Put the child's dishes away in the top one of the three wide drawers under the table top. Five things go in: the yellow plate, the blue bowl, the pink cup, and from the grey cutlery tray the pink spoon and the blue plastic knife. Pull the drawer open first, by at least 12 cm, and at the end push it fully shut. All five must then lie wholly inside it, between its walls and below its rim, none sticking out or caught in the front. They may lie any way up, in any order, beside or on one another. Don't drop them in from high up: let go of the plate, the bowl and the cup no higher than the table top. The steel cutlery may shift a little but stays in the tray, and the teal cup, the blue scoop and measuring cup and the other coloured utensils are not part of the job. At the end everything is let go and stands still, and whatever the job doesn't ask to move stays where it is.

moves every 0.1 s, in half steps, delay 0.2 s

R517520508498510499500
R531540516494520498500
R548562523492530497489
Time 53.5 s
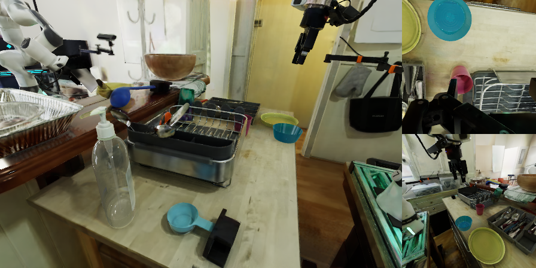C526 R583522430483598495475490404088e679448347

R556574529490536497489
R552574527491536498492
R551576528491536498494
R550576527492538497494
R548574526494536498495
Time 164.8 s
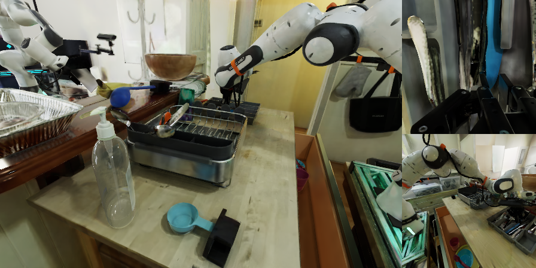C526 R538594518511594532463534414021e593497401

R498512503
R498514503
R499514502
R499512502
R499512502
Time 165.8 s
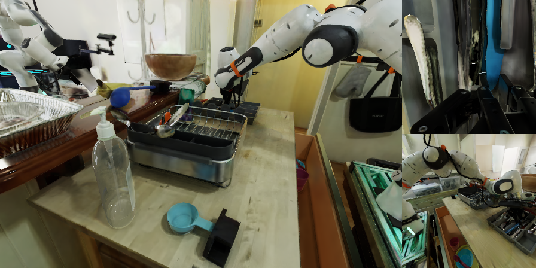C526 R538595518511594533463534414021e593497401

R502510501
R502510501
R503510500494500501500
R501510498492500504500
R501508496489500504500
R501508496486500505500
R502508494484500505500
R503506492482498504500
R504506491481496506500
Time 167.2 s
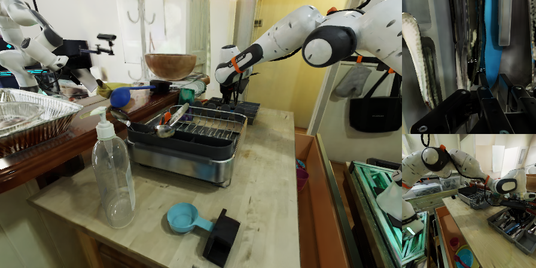C526 R537595518507597524461525412021e595499405

R503506490479494504500
R503506490479494504500
R503504490480494507500
R503504490480494507500
R503504490480494507500
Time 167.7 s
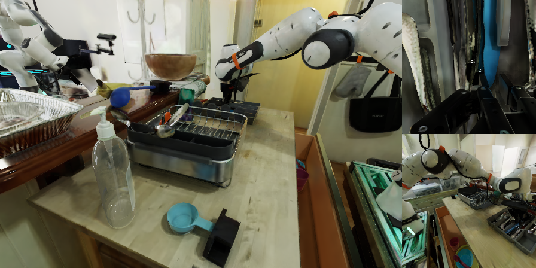C526 R537595517504599517460517410021e598501408

R503504490481494506500
R504504488479494504500
R504504488479494504500
R501504488481494506500
R501502488482494507500
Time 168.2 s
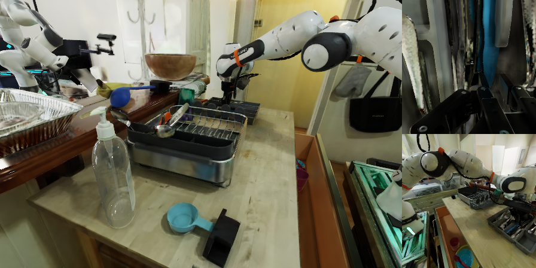C526 R537595516501600508460508409021e600504411

R501502488482494507500
R501500488482494507500
R501500488486494505500
R502502491489494504500
R502502491493494502500
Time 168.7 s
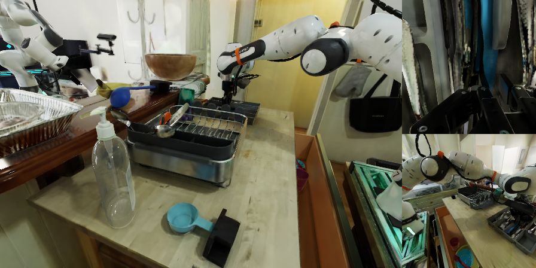C526 R537596516499600502460501408021e601508414

R502502491494494501500
R503500492494494501500
R503498492494494501500
R505496494496494502500
R505496494496494502500
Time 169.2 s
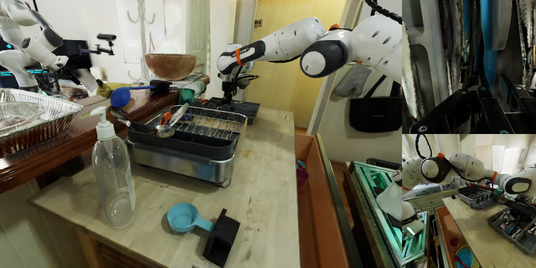C526 R537597515498600501461500408021e602509414

R505496494496496502500
R505496494
R505496494
R504496495
R504496495
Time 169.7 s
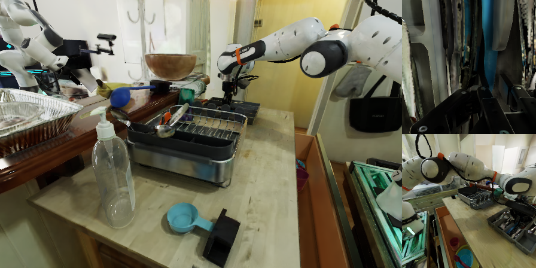C526 R537597515497600500463499407021e602509415

R504496495
R502494497
R504496498498498499500
R503496500
R502498504501496498492
R500498507503494500492
R498500509504494498481
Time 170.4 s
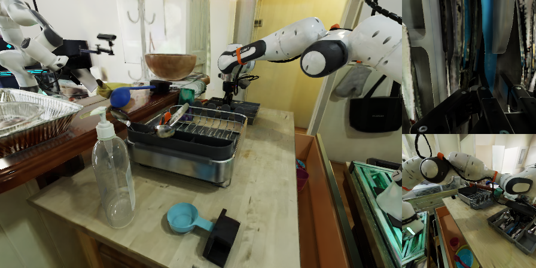C526 R538597515498600498463498407020e602509415

R494502508504494498486
R494502508504492498489
R494506508504492498500
R492506507504494498500
R491506506
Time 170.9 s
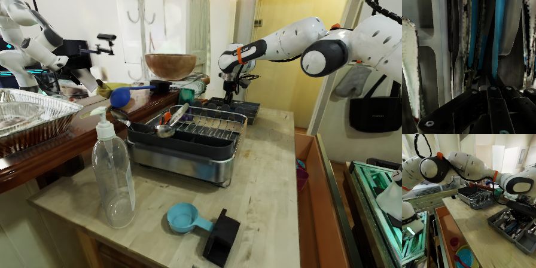C526 R539596515497600499466498406003e603509415

R489498504
R489490504
R489482504
R490476503
R492466501500498497497
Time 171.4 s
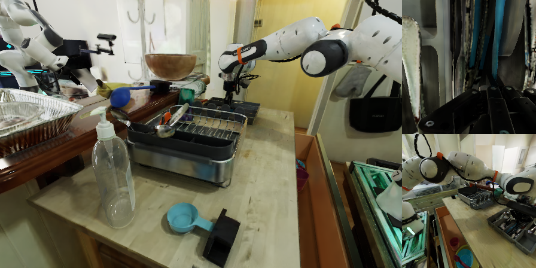C526 R539596516498600499468498405003e603509415

R494456498e502506504
R494448501
R496448502
R501440498
R506432495500500497497e504474495
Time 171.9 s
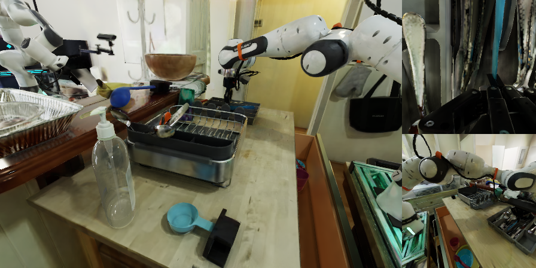C526 R538591515498600498469498405003e603508415

R512422491e506462492
R517418490
R515438494
R512462491
R507484490
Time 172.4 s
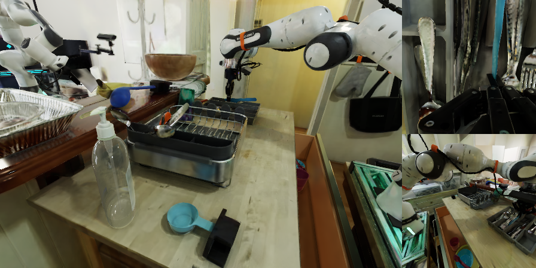C526 R540578515498600498469497405003e604504415

R506498492e496492495
R504500491
R503498492
R502494494e496496495
R501492498e497498498
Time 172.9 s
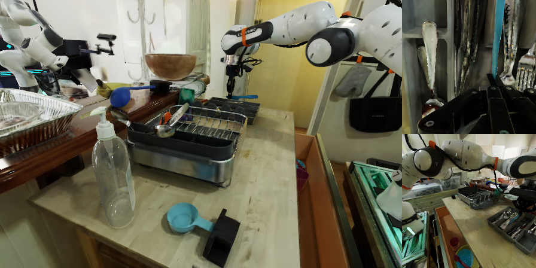C526 R540577515498600497469497405003e605501414

R500494500e498500499
hold
hold
R500502503
R499502504
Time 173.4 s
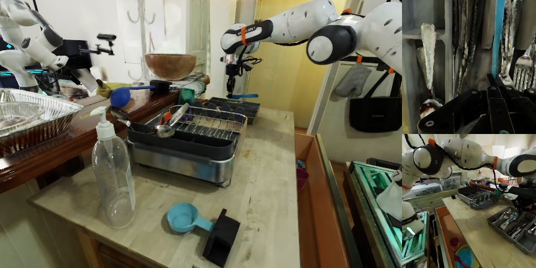C526 R541575514499600497469497405003e604500413

R498502503e499510504
R498500503
R498500503e499510504
R496500502e499510504
R496502502e499510504
R496502502e501510506
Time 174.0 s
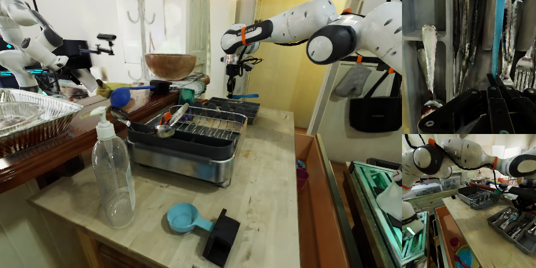C526 R541575514500600498469498405003e604500413

Re501510506
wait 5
R516502492500508503497
R522504487500510503497
R549504471502518507497
R568498456503524510497
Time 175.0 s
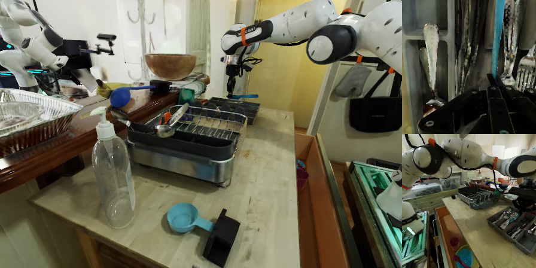C526 R542577515499600499468499405003e605496412

R587496440503528512497
R602496424500532513497
R591510418495524506497
R599530407491524506497
R593530415496526509497
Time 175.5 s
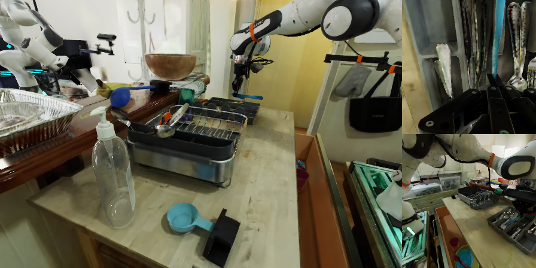C526 R550574515491599507455502411003e608482406

R591512425500528513497
R567496440502522511497
R566486442502522511497
R567484443502524514497
R577488443504528515497
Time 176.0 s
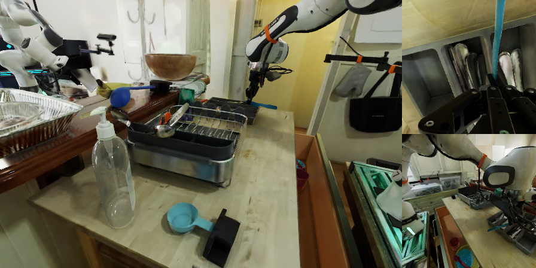C526 R566580505488599506442498419003e615469398

R559488454503522512497
R562488454502522514497
R562486454502524517497
R573486452504526518497
R556484465503518512497
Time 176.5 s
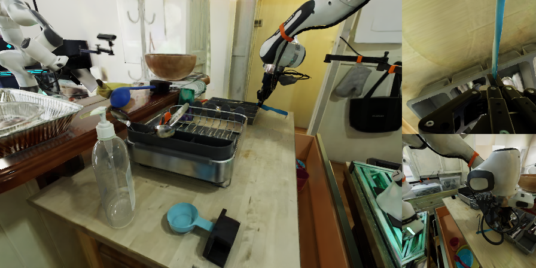C526 R580581496481598510429494430003e623460391

R559482464504518515497
R562482464504520518497
R573484462504522518497
R556482472504514515497
R556480469504514515497
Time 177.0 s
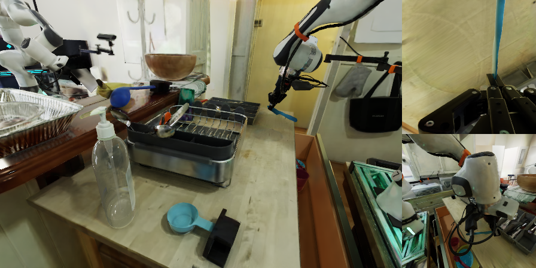C526 R594583489475596515419487443003e630454386

R557478470504518518497
R567480467503522520497
R576482465504522521497
R579482464504524521497
R578480466504524521497
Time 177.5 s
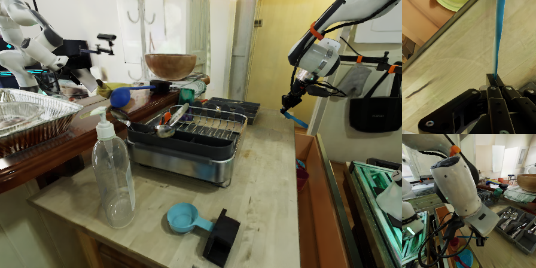C526 R607584482469593518412479457003e637450382

R571494468504524521497
R566506475506526522497
R558512483507524520497
R548530493508524516497
R538544503509524514497
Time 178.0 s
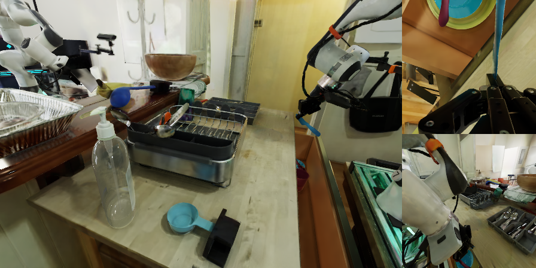C526 R623589473462589524409467475003e643448379

R530556510509524512497
R520572517510526507497
R510580523510528503497
R498566529510522500497
R486560539515510496497
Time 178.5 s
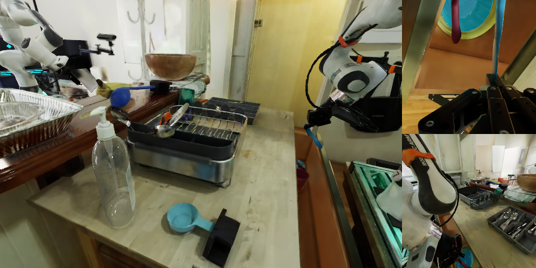C526 R630599468461586534408462492003e641450383

R477550548518500496497
R472542551519494494497
R471534553518490496497
R472526554517488498497
R474520555518488499497
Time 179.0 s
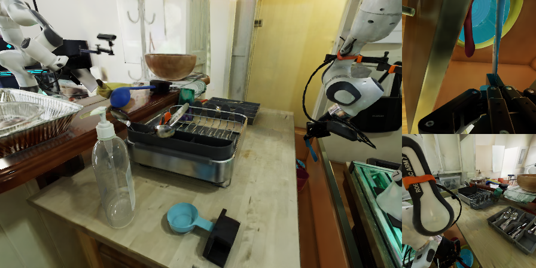C526 R631612464467586540406465498003e634456392

R475516554517488500497
R478512553517490500497
R478510553517490500497
R478510553517490500497
R479506554516490499497
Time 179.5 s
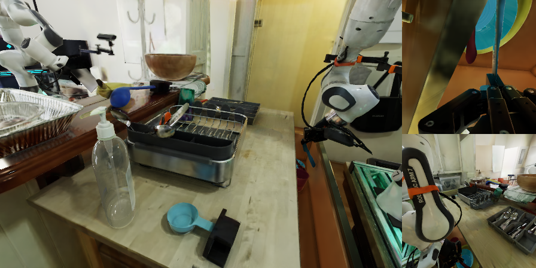C526 R629616464467585542406467494003e631459395

R481500556514492501518
R483496557514494501518
R484492555513494502516
R484490555513494502507
R485490554513494502500
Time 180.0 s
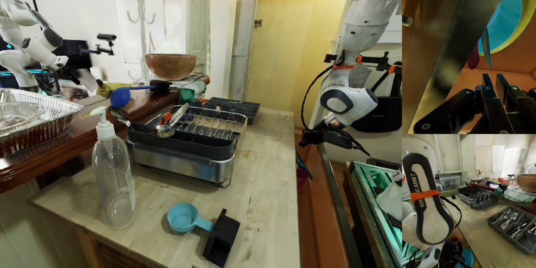C526 R628618464468584543406468491021e629461397

R488492546510496503500
R491498528506498502500
R495502514
R498502503
hold
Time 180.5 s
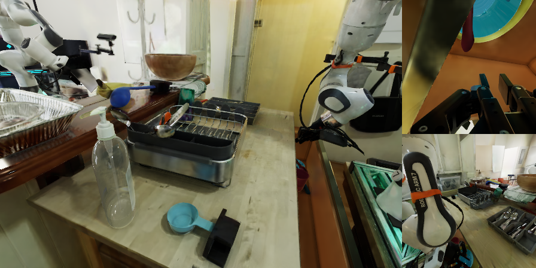C526 R626617471465581547406467487021e628462398

R501498496
R501498496
R500496497
R500498497
R500498497
R500498497
R500498497
R500498497
R500498497
R500498497
R500498497
R500498497
R500498497
R500496497
R500496497
R498496499
R498496499
R498496499
R498496499
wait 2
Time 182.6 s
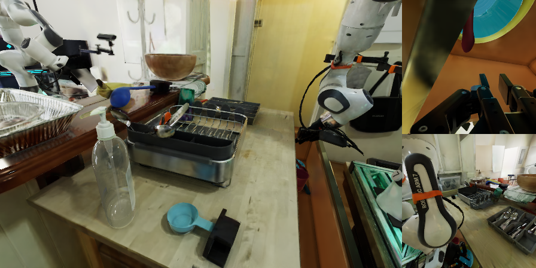C526 R626617471465581547406467487021e628462399

hold
hold
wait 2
R510476493494494501491
R519452484492488501491
R545424474483484502482
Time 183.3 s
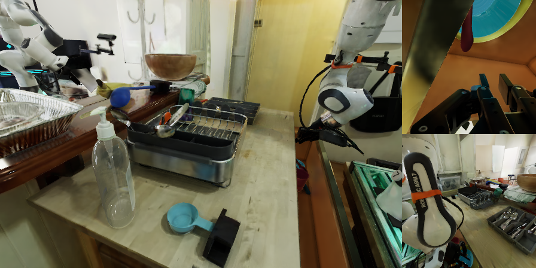C526 R626617471465581546406467487020e629461398

R570402463479484502488
R590416463478496496491
R599438464478504489500
R596464465479510484500
R595484466479512482500
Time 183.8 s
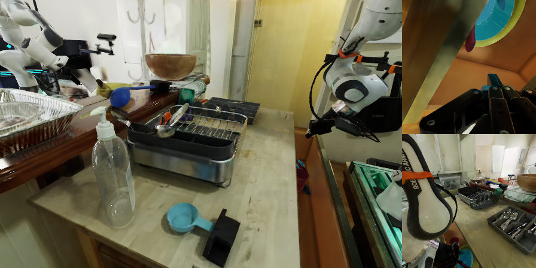C526 R635606466460586533408464483000e638454391

R599494471478514479500
R601496475480516477500
R598510476474520478500
R594520475470524480500
R569520484478518486500
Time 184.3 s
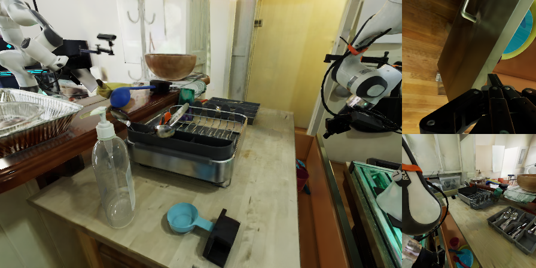C526 R653604459470593522405471495000e644451385

R536536489479516492500
R509548494480514497500
R496556495477512500500
R495556504480510500500
R499544514484506498500
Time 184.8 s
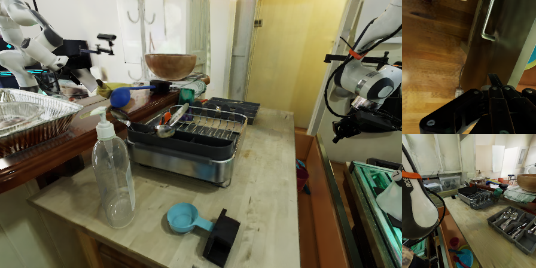C526 R659609452474596511404473510000e644452388

R498540519487506498500
R497536520490506497500
R498534519491504498500
R497532518491504498500
R498532519491506498500
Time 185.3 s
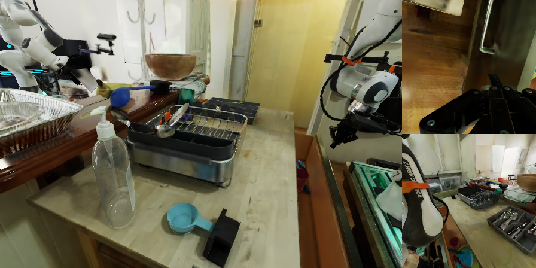C526 R657613451472596505405472516000e641455393

R497532520493506500500
R497530520493506500500
R500526520496504499500
R503522522
R505518524
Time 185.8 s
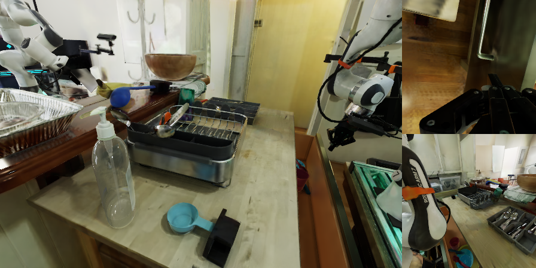C526 R655616450471596501406471519000e639457396

R505516524
R506514522
R506514522
R506514519
R503512512
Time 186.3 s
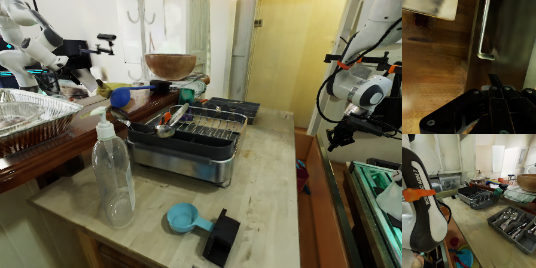C526 R655617451471596501406472519000e639458397

R502508507
hold
hold
R498496499
R498494499
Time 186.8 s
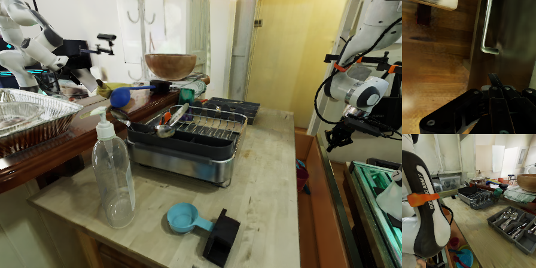C526 R656620453472596500406473520000e638460400

R498494499
R498494499
R498494499
R498494499
R498494499
R498494499
R498494499
R498496496
R499498494
R499498494
R500500493
R502500494
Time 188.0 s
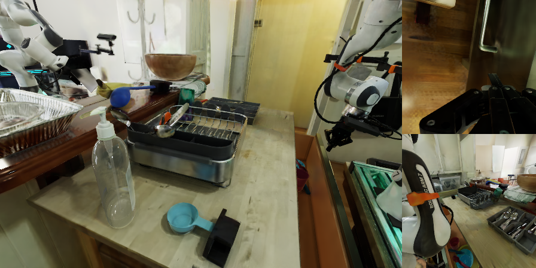C526 R656619454472596501406472520000e638460399

R501500496
hold
hold
hold
hold
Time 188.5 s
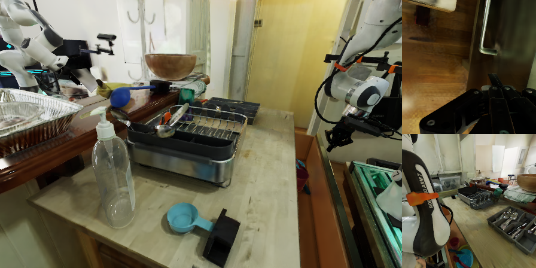C526 R656619453472596500406472520000e638460399

R488504506495502506500
R473506510492502511500
R462510517488504516500
R459514524487504518500
R456522529483504520500
R445528534480504523500
R424538541480504527500
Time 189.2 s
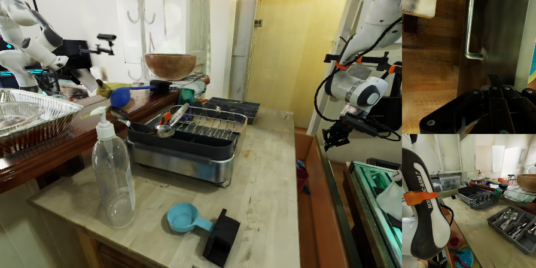C526 R651618453463593497409465524000e639460400

R409548549480504530500
R419548545485502524500
R414558545490500523500
R412564544498500523500
R410568543502500524500
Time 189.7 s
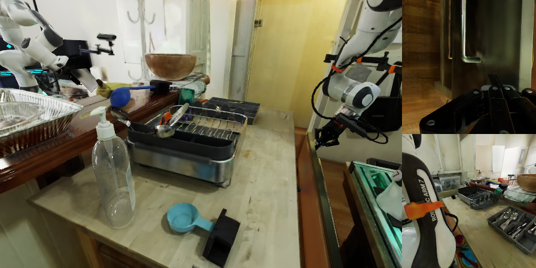C526 R639621458447584491418452530000e639467408

R406572545505498526500
R404574545507498528500
R412572541506496525500
R414568538506496525500
R421562536506496522500
